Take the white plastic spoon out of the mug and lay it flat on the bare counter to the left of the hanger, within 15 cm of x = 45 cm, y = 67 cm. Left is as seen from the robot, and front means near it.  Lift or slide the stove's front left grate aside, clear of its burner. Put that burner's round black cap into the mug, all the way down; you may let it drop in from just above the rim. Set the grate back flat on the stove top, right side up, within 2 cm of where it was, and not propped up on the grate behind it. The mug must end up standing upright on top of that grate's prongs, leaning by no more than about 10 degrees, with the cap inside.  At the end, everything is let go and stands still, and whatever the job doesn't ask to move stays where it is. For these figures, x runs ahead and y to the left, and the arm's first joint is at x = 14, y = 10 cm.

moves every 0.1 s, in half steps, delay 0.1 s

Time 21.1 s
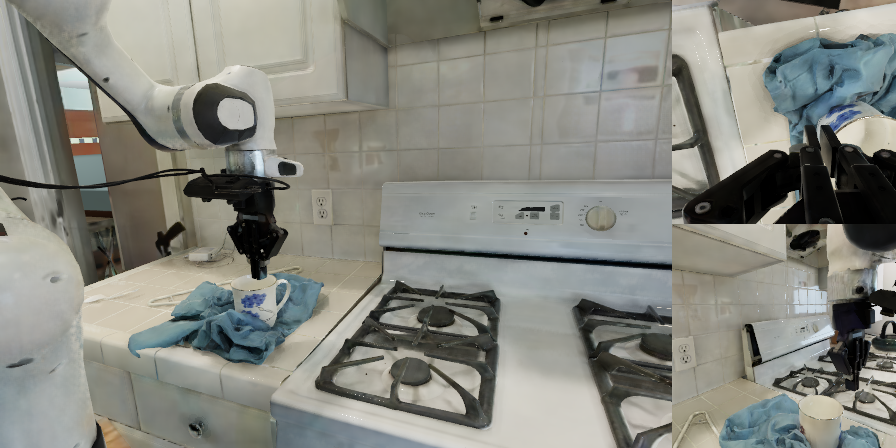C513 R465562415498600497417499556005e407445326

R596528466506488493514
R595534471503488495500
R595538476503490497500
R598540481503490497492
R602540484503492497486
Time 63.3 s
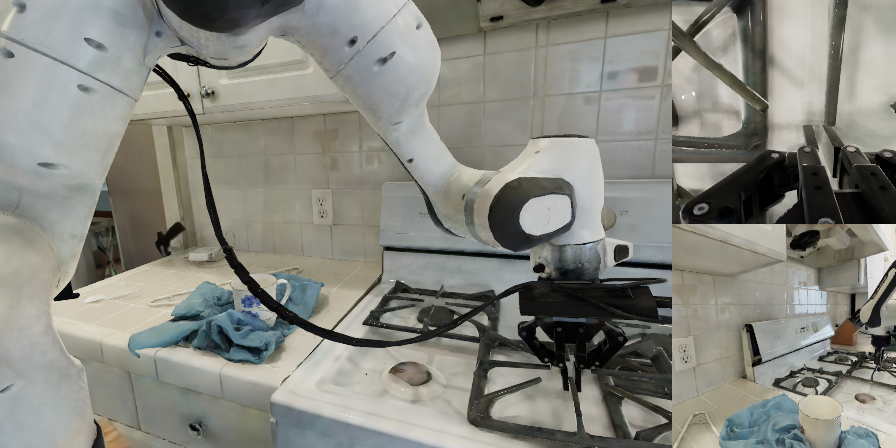C513 R578594371511599499410510542016e474467349

R500500500500500500540
R500500500501500498540
R500500500501500498540
R500500500501500498540
R500500500501500498540
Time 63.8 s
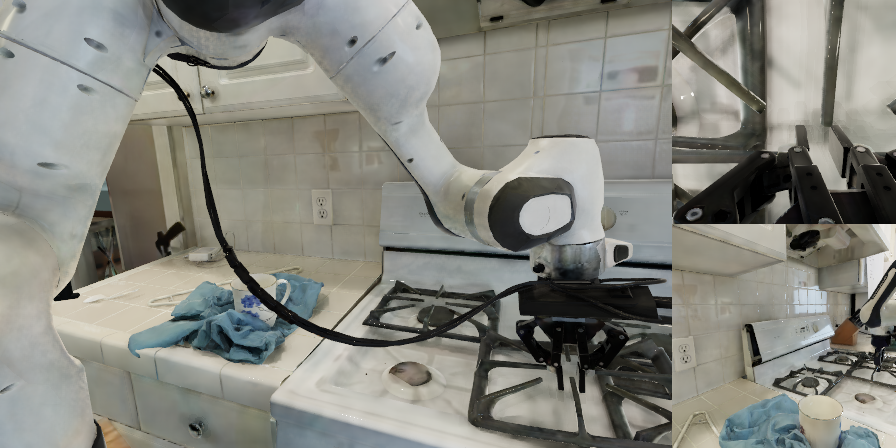C513 R578594371511599499410510542018e473467349

R500500500501500498540
R500500500501500498540
R500500500501500498540
R500500500501500498540
R500500500500500500540
R500500500500500500540
R500500500500500500540
R500500500500500500540
R500474500499500502540
R498448499499500502540
R477432508499500504540
R458418518499500504540
R436420531497500503540
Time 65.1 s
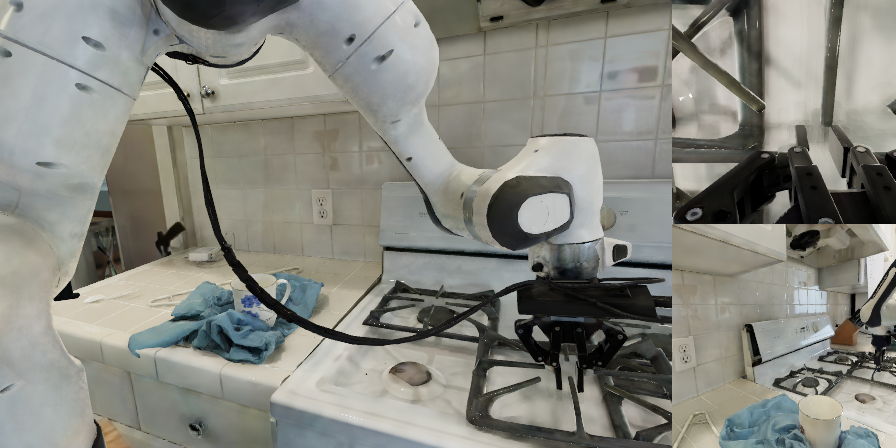C513 R576592371509600498409509542019e471465349

R423428541498500501540
R413438545498502499540
R412446543498504499540
R413450539497504497540
R417452538497506495540
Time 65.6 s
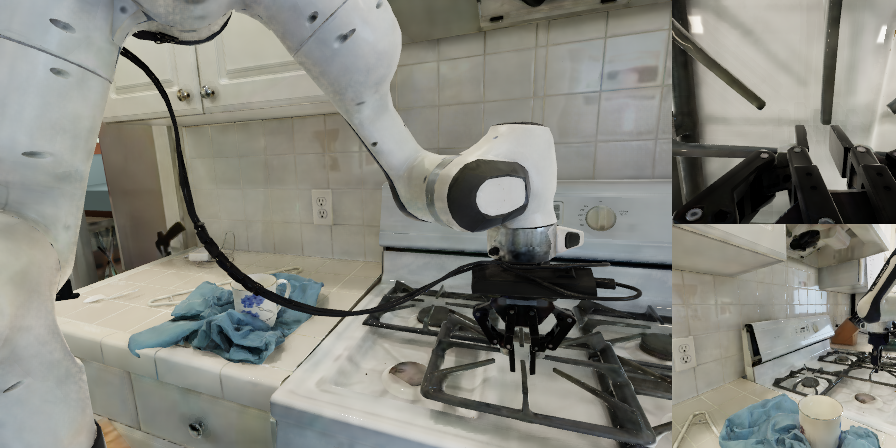C513 R562590378505600498408505540019e464460349

R421452539498506493540
R425450540498504491540
R429448541498504491540
R430446544500504492540
R430446544500504492540
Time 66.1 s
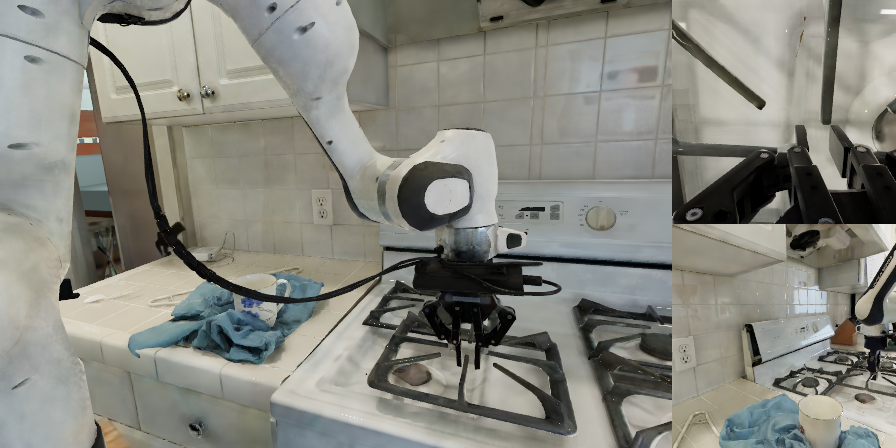C513 R544590385503600497408504540019e456455349

R433446542500504492540
R458446532499504489540
R465448530499504489540
R474450528499504489540
R478454527501504490540
